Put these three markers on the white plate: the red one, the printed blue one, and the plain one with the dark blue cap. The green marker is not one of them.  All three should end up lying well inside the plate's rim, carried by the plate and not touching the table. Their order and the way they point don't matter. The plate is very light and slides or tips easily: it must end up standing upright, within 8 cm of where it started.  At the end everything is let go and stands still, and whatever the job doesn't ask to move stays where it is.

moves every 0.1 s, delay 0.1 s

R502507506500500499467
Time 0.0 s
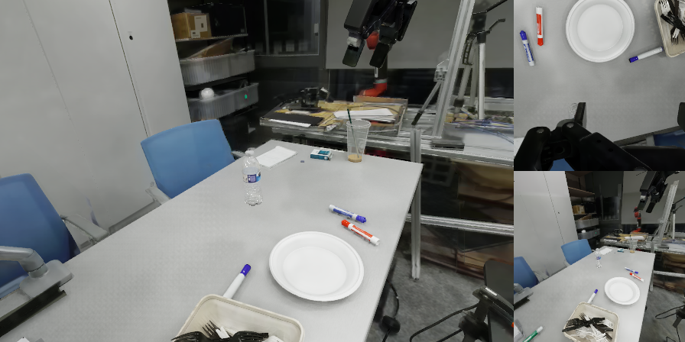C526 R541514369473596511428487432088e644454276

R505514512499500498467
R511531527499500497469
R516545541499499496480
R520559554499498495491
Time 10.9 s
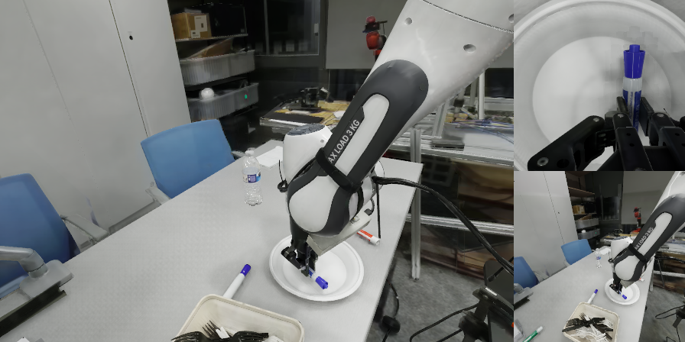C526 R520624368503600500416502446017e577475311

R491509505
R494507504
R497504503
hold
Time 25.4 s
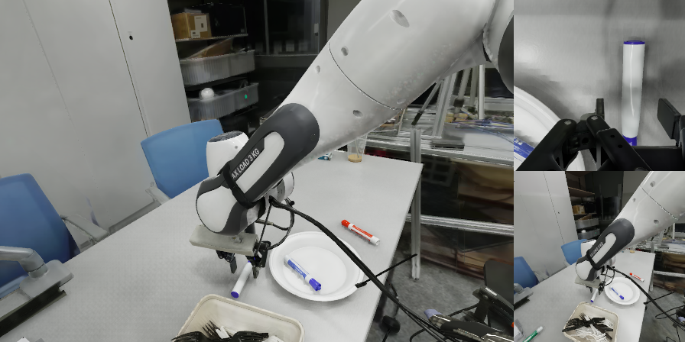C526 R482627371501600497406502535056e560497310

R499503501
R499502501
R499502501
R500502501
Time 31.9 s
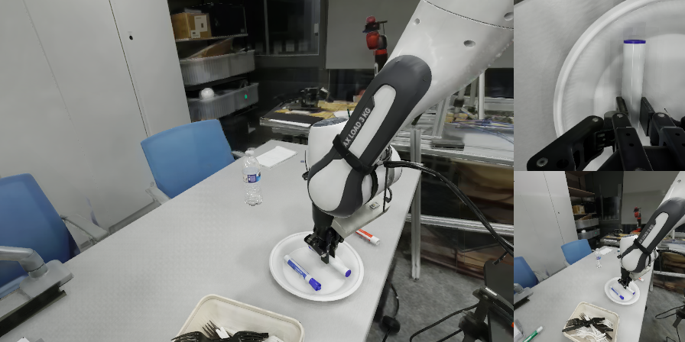C526 R534625378503600498416502446018e582474318

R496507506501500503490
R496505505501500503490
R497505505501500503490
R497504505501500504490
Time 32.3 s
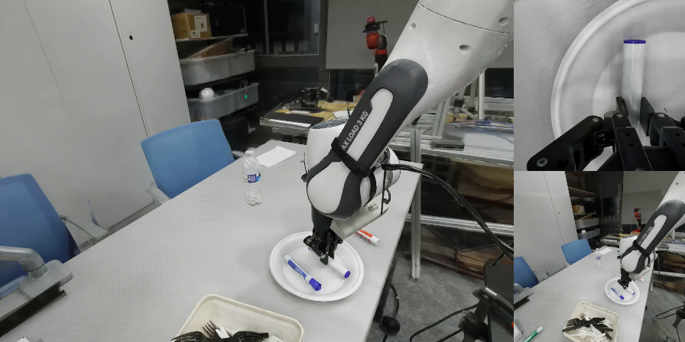C526 R534626378503600498416502446018e582475318

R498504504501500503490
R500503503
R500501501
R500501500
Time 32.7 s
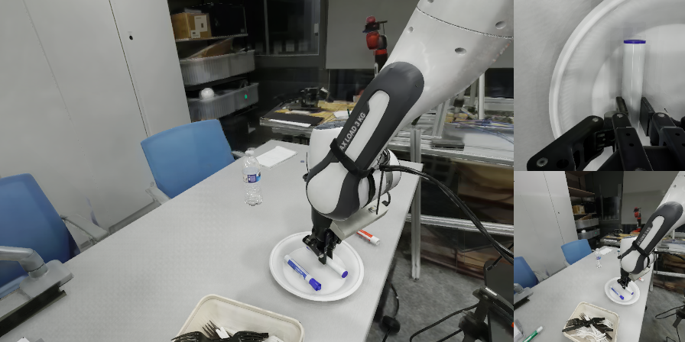C526 R533627379500600499415500447018e581476319

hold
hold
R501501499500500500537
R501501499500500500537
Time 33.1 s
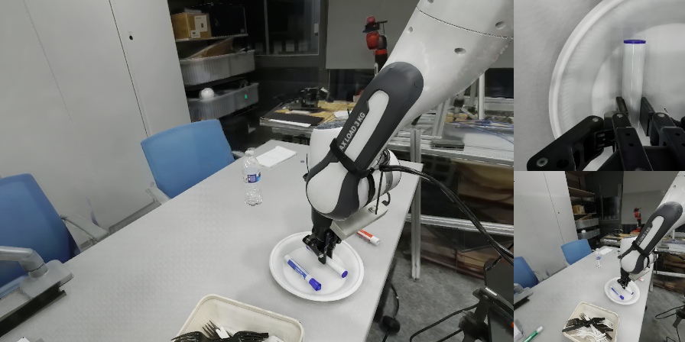C526 R533627379500600499416500446018e581476319

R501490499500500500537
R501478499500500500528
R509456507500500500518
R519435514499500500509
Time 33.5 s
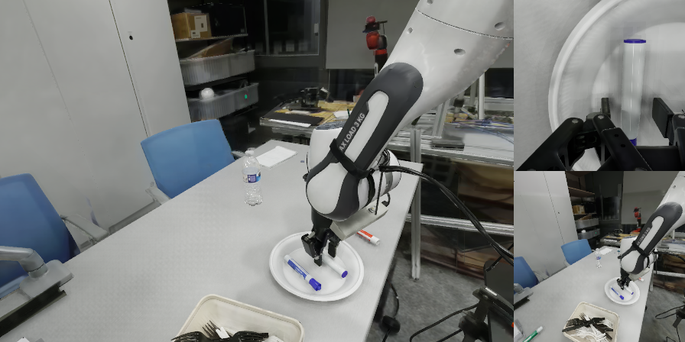C526 R533627380500600500416499446051e582475319

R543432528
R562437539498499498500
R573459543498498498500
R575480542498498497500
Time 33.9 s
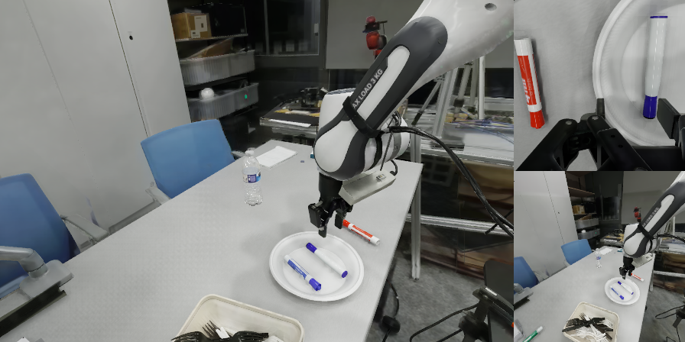C526 R541611391498600500416498446055e590469318

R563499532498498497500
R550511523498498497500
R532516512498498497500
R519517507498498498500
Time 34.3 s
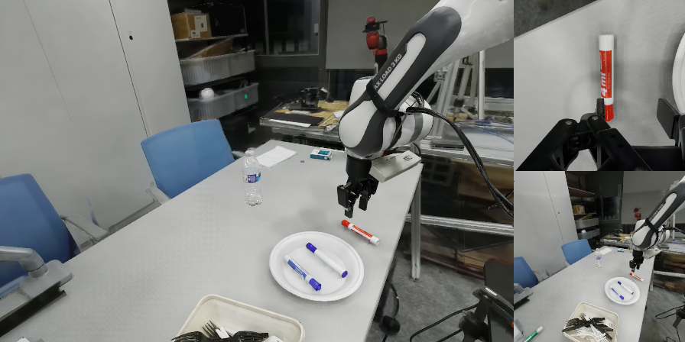C526 R560610403499600500416499446055e597468322

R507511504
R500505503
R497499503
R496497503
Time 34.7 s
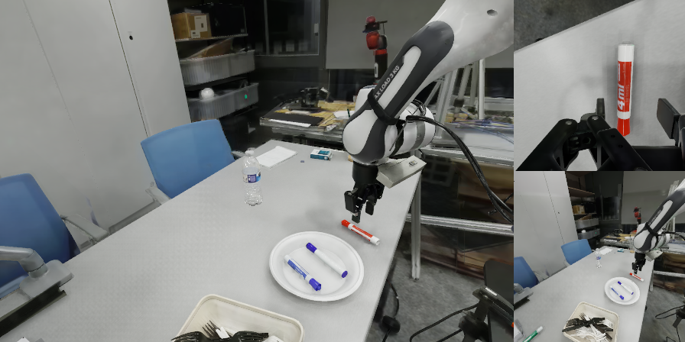C526 R564615404501600499417500444055e596470325

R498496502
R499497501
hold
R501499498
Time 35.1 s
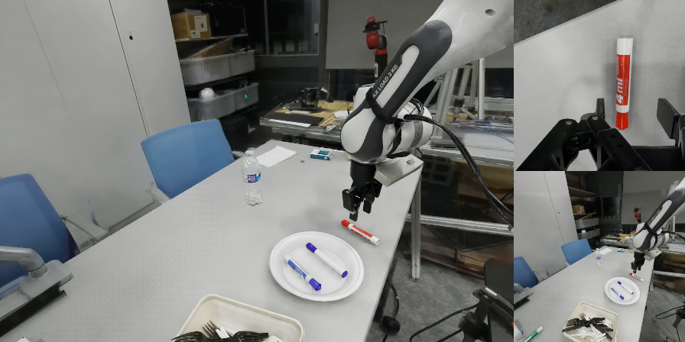C526 R563614405500600499417500444055e596470325

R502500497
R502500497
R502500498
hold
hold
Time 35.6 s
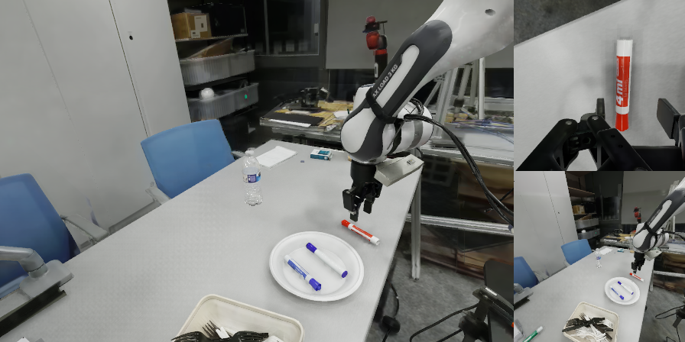C526 R563614405500600499417499444055e596470325

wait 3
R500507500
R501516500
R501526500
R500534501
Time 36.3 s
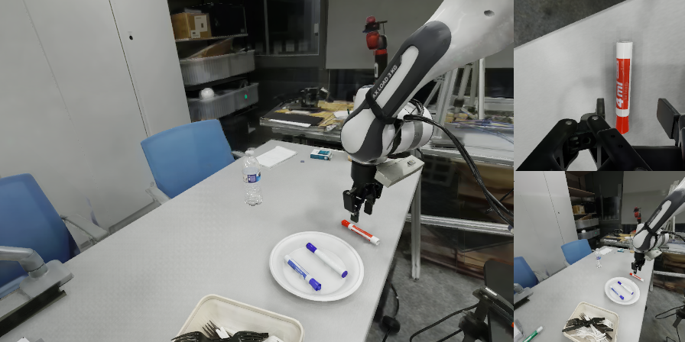C526 R564615404500600498417499445055e595471326

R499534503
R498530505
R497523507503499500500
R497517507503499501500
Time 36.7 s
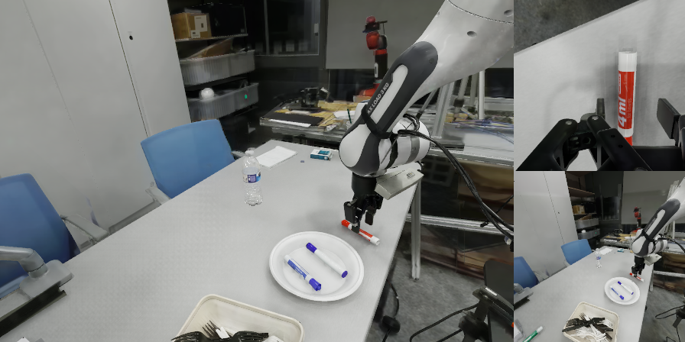C526 R564624403501600496417499445055e593474329

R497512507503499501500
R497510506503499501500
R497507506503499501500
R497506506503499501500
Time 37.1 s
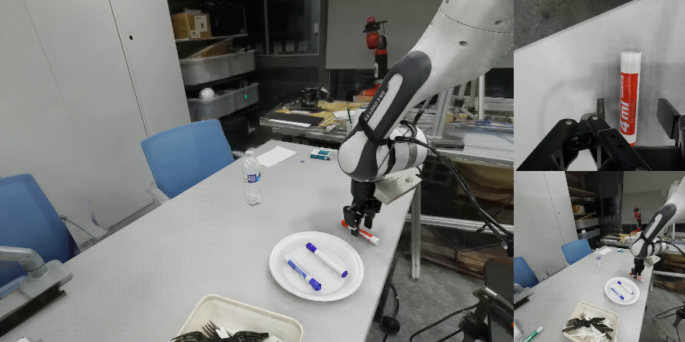C526 R564626403501600496417499444055e592476331

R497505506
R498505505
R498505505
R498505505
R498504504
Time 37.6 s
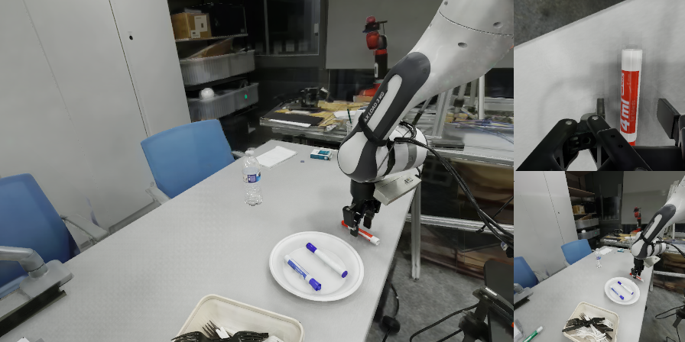C526 R564627404501600497417499444055e592477331

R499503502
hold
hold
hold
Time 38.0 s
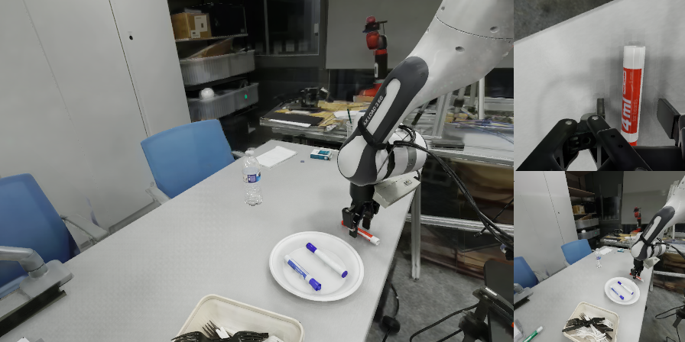C526 R564628404500600499417500444055e591477332

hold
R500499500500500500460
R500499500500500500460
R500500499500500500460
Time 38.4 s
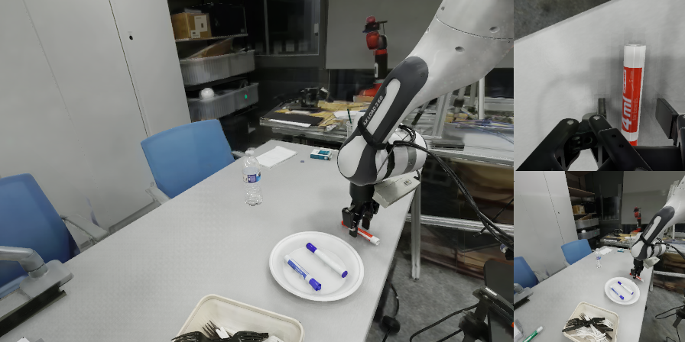C526 R563628405500600499417500444047e591477332

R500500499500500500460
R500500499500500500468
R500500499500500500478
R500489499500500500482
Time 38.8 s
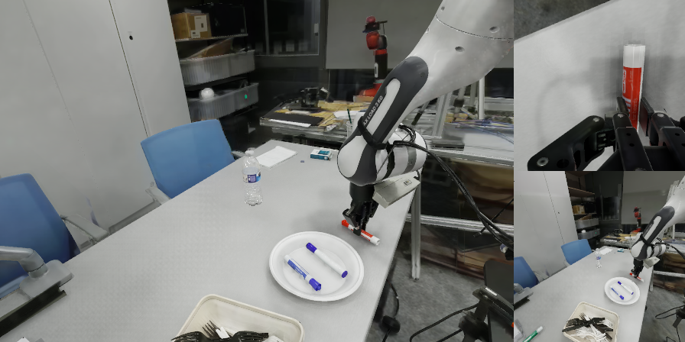C526 R563628405500600499417500444017e591477331

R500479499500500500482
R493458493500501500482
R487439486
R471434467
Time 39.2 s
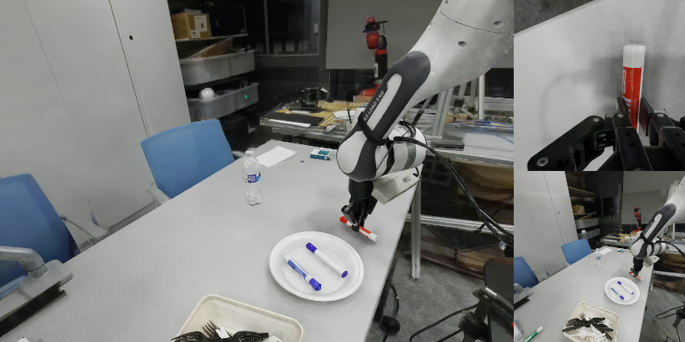C526 R562624406499600500418499443017e592475329

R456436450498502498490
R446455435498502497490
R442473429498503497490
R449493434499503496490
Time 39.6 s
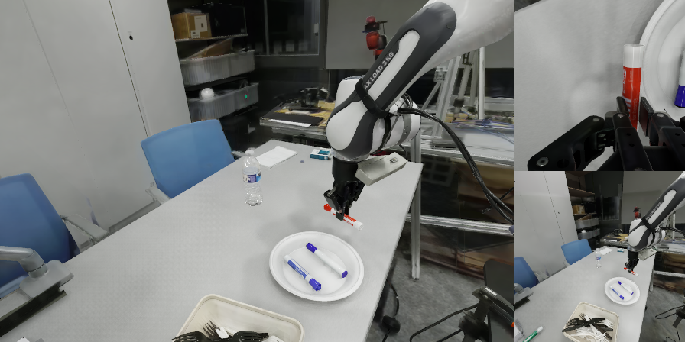C526 R545607396497600500418497443017e594467319

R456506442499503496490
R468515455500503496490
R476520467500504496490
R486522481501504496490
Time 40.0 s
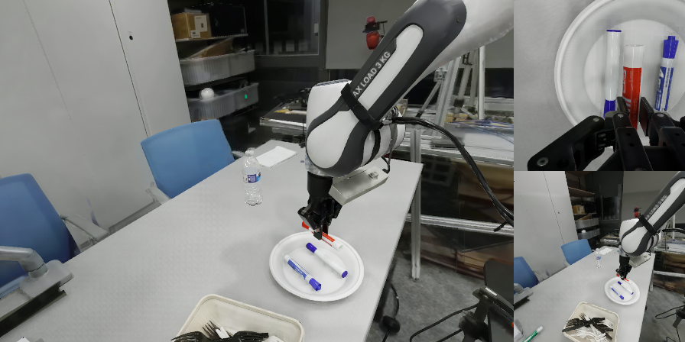C526 R529608378498600498418497443017e590467313

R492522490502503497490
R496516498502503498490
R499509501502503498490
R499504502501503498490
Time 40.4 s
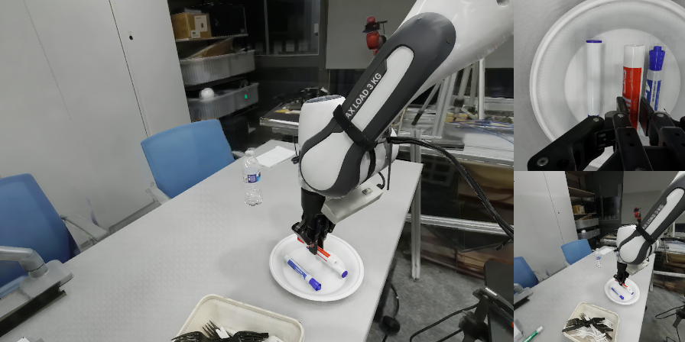C526 R526614374499600498417498444017e587469313

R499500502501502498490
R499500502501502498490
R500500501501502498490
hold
